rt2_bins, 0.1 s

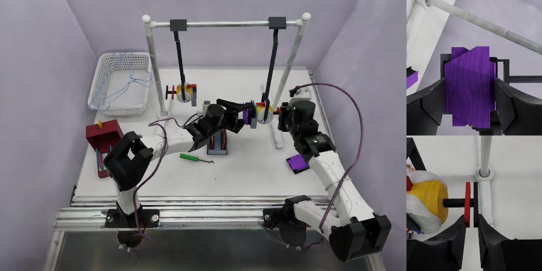R 320 -266 227, 88 -1 -47, 0 -100 2, 17. L 348 -127 213, 70 -65 -30, 41 2 91, 62. Camera -177 35 956, 50 0 -87, 0 -100 0

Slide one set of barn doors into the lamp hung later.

0 128 128 128 128 128 128 255 128 128 128 128 128 128 174
